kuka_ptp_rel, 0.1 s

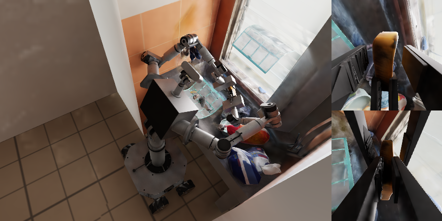R joints 41 62 -43 -112 -28 60 98, 462 -36 202, 58 81 -12, 68 -40 61, 11. L joints -83 97 -140 81 -110 -61 14, 480 -4 204, 64 -8 -76, 68 -39 62, 49. Camera -468 -623 1440, 28 47 -84, 86 -51 0

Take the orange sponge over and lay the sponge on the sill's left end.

R: GRIP(8.6)
L: PTP_REL {A1 0.28, A2 -0.15, A3 -0.21, A4 -0.10, A5 0.52, A6 -0.24, A7 -0.03}
L: GRIP(43.0)
